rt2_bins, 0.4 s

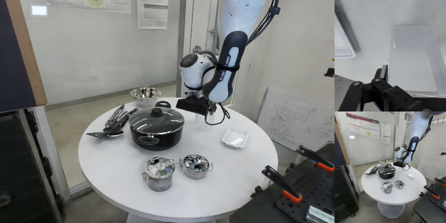R 630 -72 99, 20 -51 -84, 92 39 -1, 79. Camera 37 552 518, 74 -51 -45, -56 -83 3

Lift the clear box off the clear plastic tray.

0 128 128 127 128 128 128 134
